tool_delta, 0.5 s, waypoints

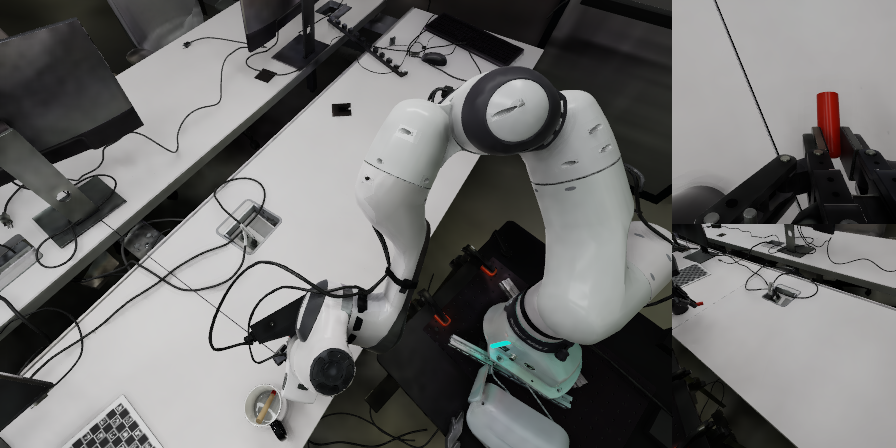R -100 847 188, -28 90 34, 84 6 54, 16. Camera 929, 0 85 52, 100 0 0

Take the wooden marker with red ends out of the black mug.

R488509521501507487484
